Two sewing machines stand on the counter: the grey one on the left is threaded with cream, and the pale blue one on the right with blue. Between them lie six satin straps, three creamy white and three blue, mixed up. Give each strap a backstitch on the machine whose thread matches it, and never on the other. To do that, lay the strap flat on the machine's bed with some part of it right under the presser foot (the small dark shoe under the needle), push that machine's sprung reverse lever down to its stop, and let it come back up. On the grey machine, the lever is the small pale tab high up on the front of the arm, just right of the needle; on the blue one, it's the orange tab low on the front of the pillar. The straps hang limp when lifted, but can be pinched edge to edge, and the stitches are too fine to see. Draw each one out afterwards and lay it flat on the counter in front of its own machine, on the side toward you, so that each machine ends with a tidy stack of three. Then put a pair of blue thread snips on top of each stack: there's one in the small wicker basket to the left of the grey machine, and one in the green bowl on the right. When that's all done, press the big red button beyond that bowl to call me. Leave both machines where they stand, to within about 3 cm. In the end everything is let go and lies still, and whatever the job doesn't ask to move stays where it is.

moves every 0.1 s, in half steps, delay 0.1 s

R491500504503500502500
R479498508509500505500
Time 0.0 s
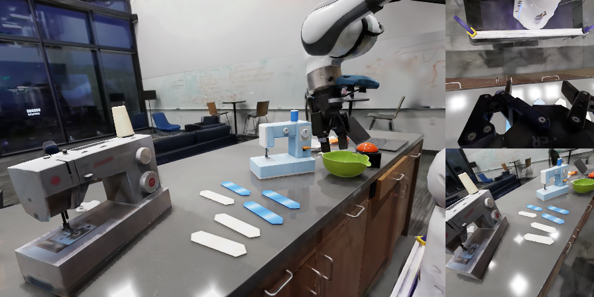C514 R573546390507595470419488442088e618458303

R448496520521500511500
R418494529532498517500
R380490539547500527500
R354486546557500533500
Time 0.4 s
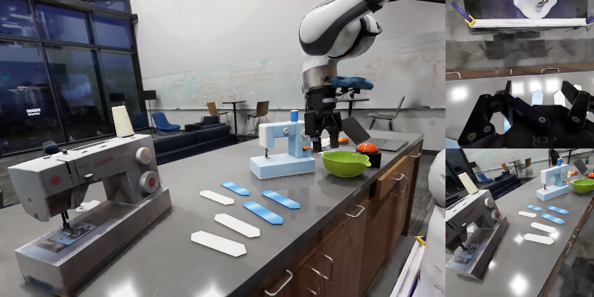C514 R567546394503598480421490440088e618458302

R338484548566500538500
R337482547567500539500
R355484540560500537500
R377486532551500532500
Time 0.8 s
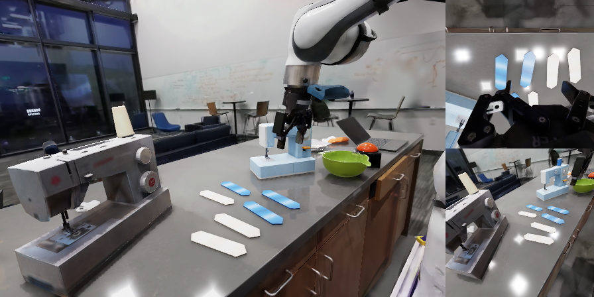C514 R543544403486598512423497436088e621460299

R413490524536502525500
R438492516526502519500
R466494509515502514500
R481496505508502510500
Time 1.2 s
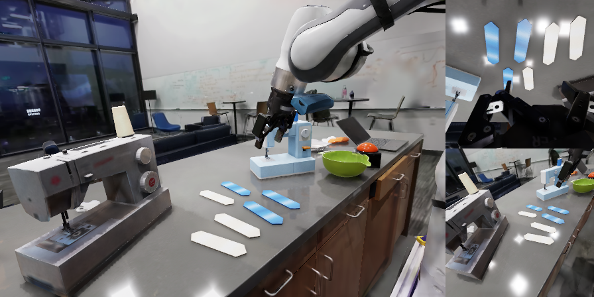C514 R530543407476592530424501436088e621460298

R489496503503502507500
R491496499
R491496499
R491496499
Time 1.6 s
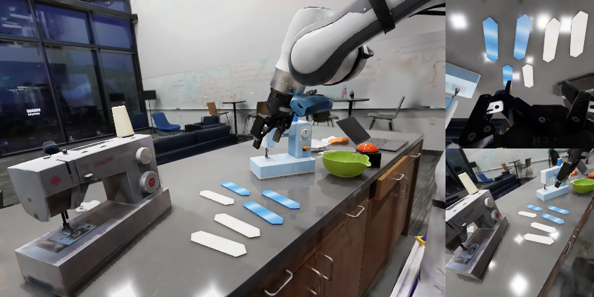C514 R529542408474591532424501436088e621460298

R492498497
R495500497
R497500498
hold
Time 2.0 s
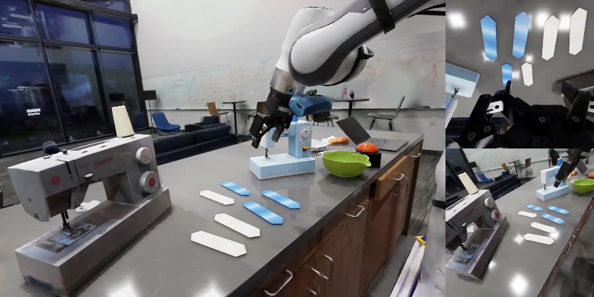C514 R528542408473591532423499436088e621460298

hold
hold
hold
R502510501499500497484
R503520502498502496484
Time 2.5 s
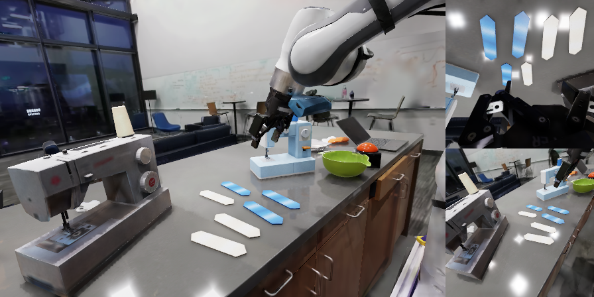C514 R527542408473591532423499436086e620460298

R507550504493504493487
R508576510487506490500
R512616519482510484500
R514646527477512481500
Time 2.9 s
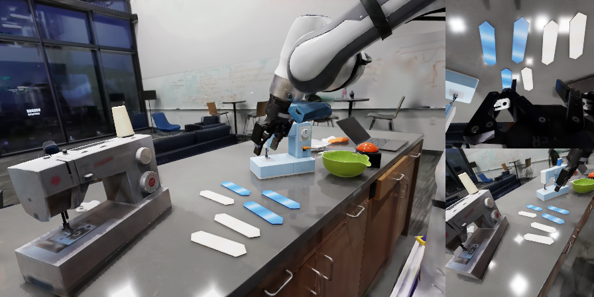C514 R528548406475592529422499437072e618459300

R517668534473514479500
R517678537473514476500
R515664537476512478500
R508646536478510482500
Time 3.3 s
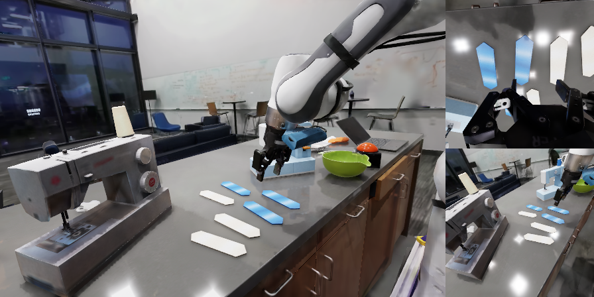C514 R531571407485597519418498443072e607454314

R502624534487508487500
R499610532494504491500
R498598527496502495500
R500592523
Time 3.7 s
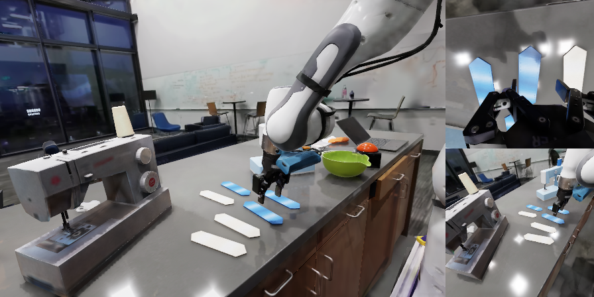C514 R532589409490599513416499446072e594452330

R501576522
R500562519
R500546519
R500536519
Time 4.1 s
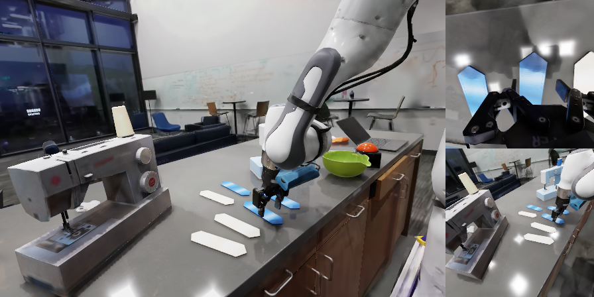C514 R532600409491599512416499446072e587454339

R500528519
R500522519
R501520517
R501520517
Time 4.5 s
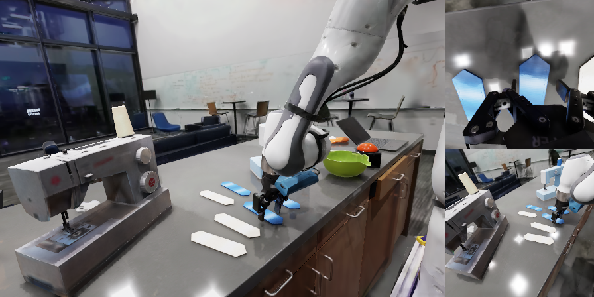C514 R532603409491599512416499446072e584455342

R501518517
R501518517
R501514517
R502514515
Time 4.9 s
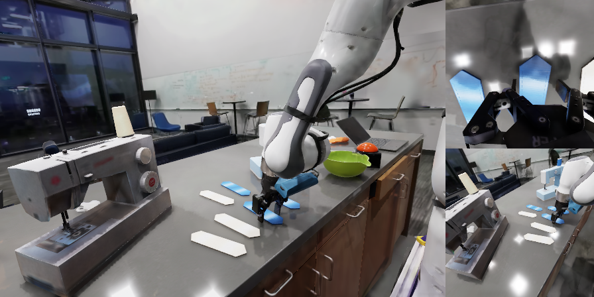C514 R531605410491599512416499446072e583455343

R505514515
R505514515
R504514512
R505514510
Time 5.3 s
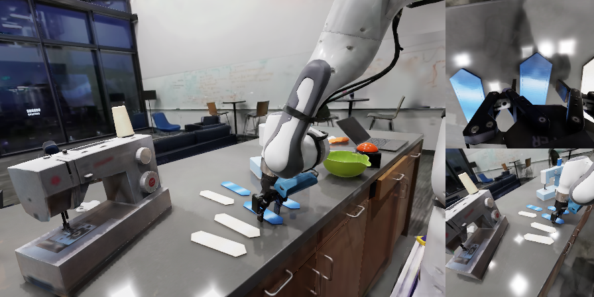C514 R531605411491599512416499446072e583455344

R506514506
R505514503
R506514501
R506514501
R506514501
R506514501
R506514501
R506514501
R506514501
R506514501
R506504501
R506492501
R506492501
R506492501
R506492501
R506492501
R504492500498498496460
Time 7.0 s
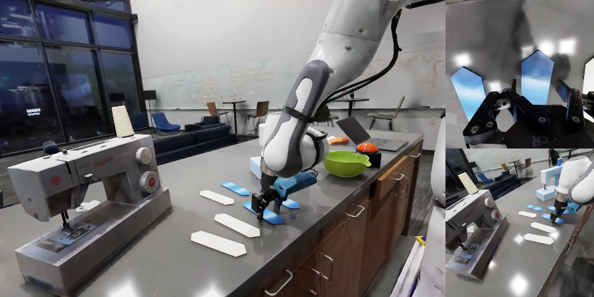C514 R531605412491599512415499447072e583455344

R504492500499498497460
R504494498499498497460
R503498495501498498460
R501492494500500500460
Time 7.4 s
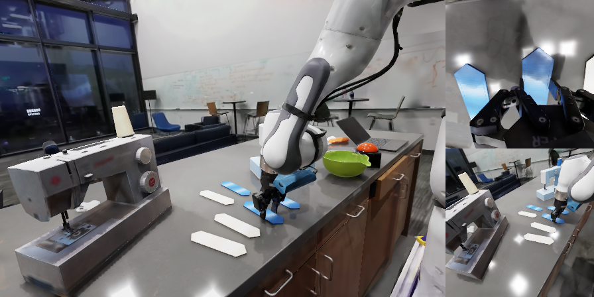C514 R532603412492599512416500446049e583455343

R501482494500504500460
R501452494500508500460
R501424498502510501490
R500382507505516503490
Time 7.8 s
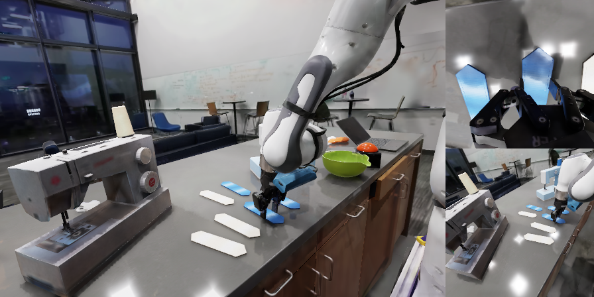C514 R532601412493599511415500447049e585454341

R500352514507520504490
R506338536507522504490
R509338555507524504490
R513360590508526503490
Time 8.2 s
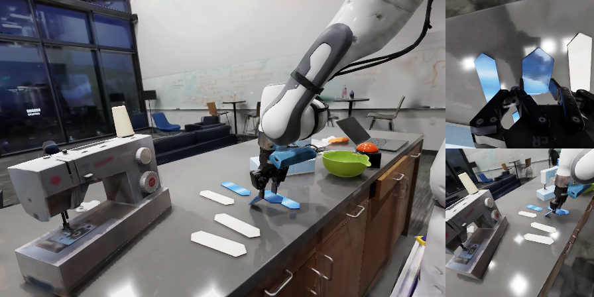C514 R532582415493599513411500454049e594452330

R515384617506528501490
R514418645503526502490
R511446664502526501490
R512468679502524501490
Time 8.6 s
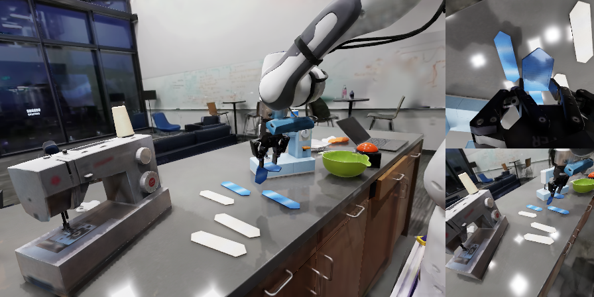C514 R535563430494598518406501466049e597452326

R512482686500524500490
R525494687500522500490
R537500687500520500490
R554510675500512500490
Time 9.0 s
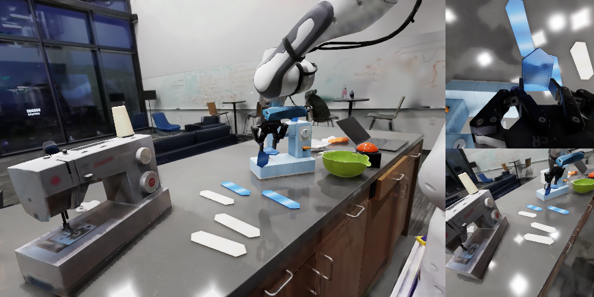C514 R541557454496598521403500478049e592453338

R567516661
R566522633
R559524610
R536520579497498505490
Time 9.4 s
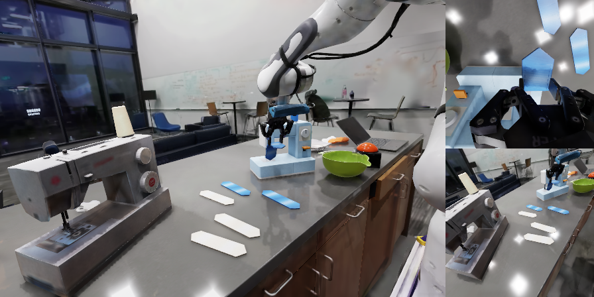C514 R553558475499598522402502483049e588457352

R518516558497496505490
R498510537499496506490
R487508525499496506490
R483506516500496504490
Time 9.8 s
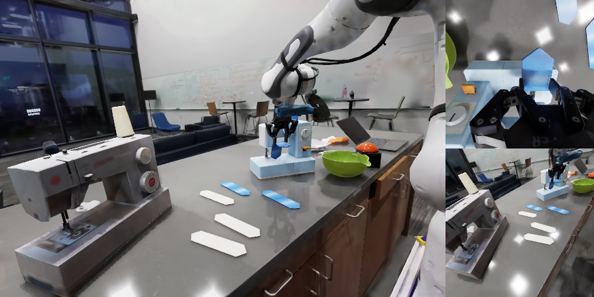C514 R559559482499598521401502483049e587459358

R483506513500496504490
R484506511500496504490
R484508511500496504490
R485508509
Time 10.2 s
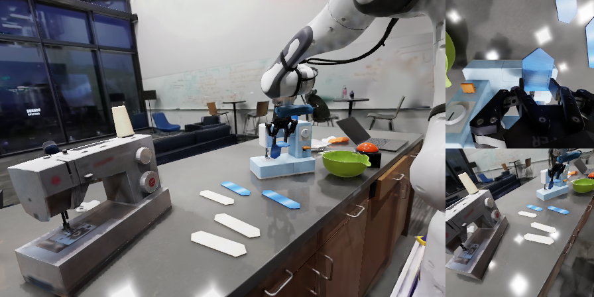C514 R559559483498598521402502482049e587459358

R489506507
R494504506
R498500503
hold
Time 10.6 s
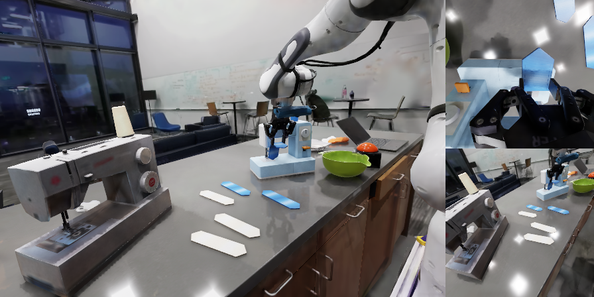C514 R557560484496598520402500481049e586460360

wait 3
R499508497
R499518497
R500544493
R500568488
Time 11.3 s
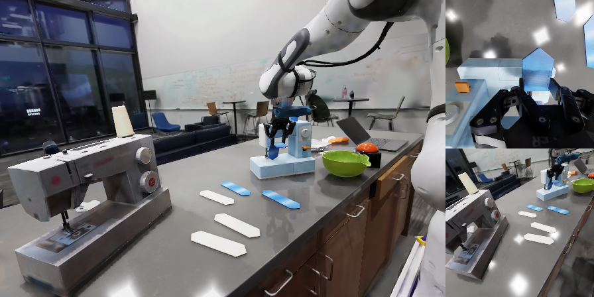C514 R557561484496598520402500481049e586461360

R503582480
R502588473
R504584467
R506578464
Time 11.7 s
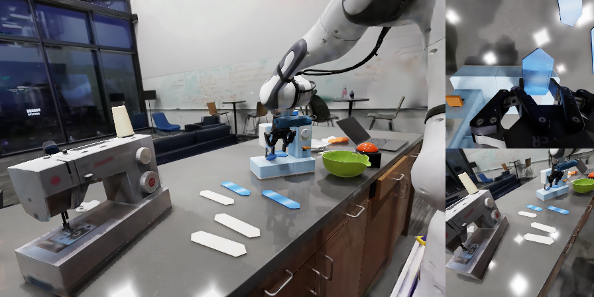C514 R558572482497598519402500481049e584462362

R502566478
R499556494
R492538524
R488526546
